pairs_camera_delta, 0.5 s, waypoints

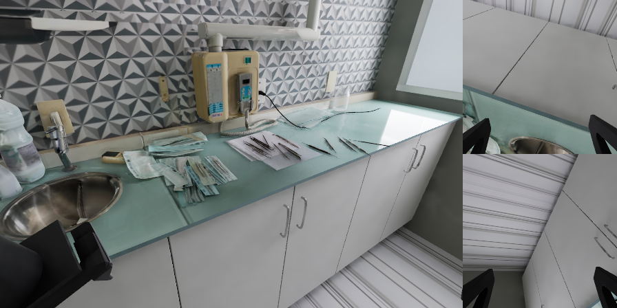R 319 186 251, 0 69 72, -76 -47 45, 89. L -188 172 263, 6 67 74, -73 53 -42, 89. Base. Camera 394, -1 -89 -45

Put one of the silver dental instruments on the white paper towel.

R: position x=+0 y=+0 z=+0 | L: position x=+0 y=+0 z=+0 | base forward=+18 left=-17 turn_left=+1.6
